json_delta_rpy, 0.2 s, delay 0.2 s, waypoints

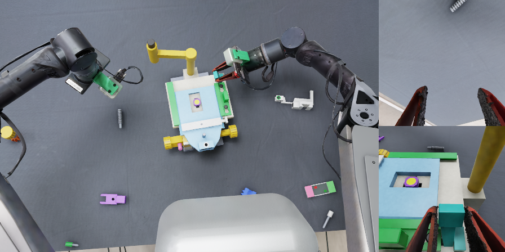R 557 -82 133, -10 87 -48, 99 10 -2, 23. L 543 267 229, 18 13 -98, -74 67 -5, 51. Camera 169 47 1035, 26 -3 -97, -10 -99 0

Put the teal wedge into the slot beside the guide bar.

{"right": {"position": {"x": -1.1, "y": 3.1, "z": -3.9}, "rotation": {"roll": -0.3, "pitch": -0.1, "yaw": 0.1}, "grip": 0.20}, "left": {"position": {"x": -0.3, "y": 0.0, "z": -0.1}, "rotation": {"roll": 0.1, "pitch": 0.0, "yaw": 0.3}, "grip": 0.50}}
